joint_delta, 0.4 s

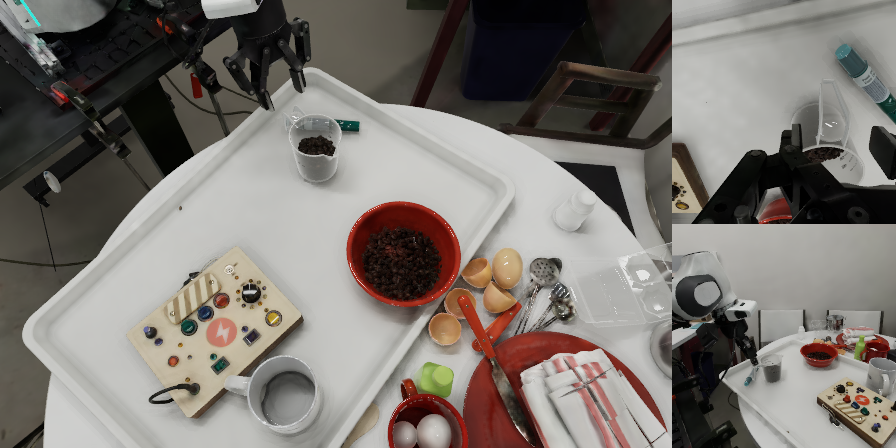R joints 47 26 -26 -162 -3 199 36, 387 102 118, 27 -5 -96, 15 99 0, 52. Camera 782 -222 659, -31 34 -89, 75 66 -1

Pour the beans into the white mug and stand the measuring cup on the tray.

R475573531539502538528501
